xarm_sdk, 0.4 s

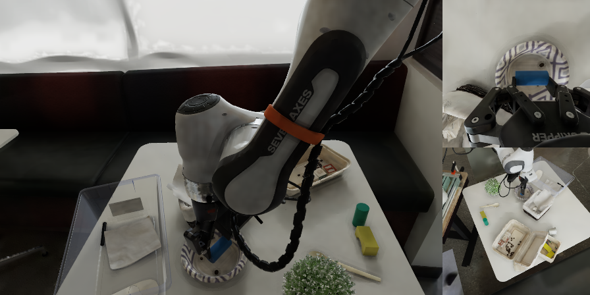R 573 187 51, 0 0 -100, 3 100 0, 60. Camera 275 467 581, 56 -61 -56, -77 -64 -8
arm.set_servo_cartesian([573.1, 186.9, 51.0, 179.9, -0.1, 178.2])
arm.set_gripper_position(578)

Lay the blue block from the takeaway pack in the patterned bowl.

arm.set_servo_cartesian([575.1, 191.0, 36.9, 180.1, 0.0, 178.0])
arm.set_gripper_position(190)
